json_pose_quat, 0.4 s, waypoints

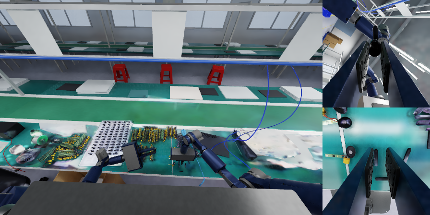R 449 -134 32, 2 -1 -100, -1 -100 1, 15. L 427 51 241, 15 -95 26, 62 30 73, 14. Base. Camera 111 0 857, 75 2 -66, 3 -100 1
{"right": {"position": [0.449, -0.134, 0.032], "rotation": [0.005, 1.000, -0.004, 0.010], "gripper": 0.015}, "left": {"position": [0.427, 0.051, 0.241], "rotation": [0.763, 0.550, 0.255, -0.221], "gripper": 0.014}, "base": [0.000, 0.000, 0.000]}

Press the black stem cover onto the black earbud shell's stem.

{"right": {"position": [0.447, -0.133, 0.022], "rotation": [0.006, 1.000, 0.004, 0.002]}, "left": {"gripper": 0.009}}
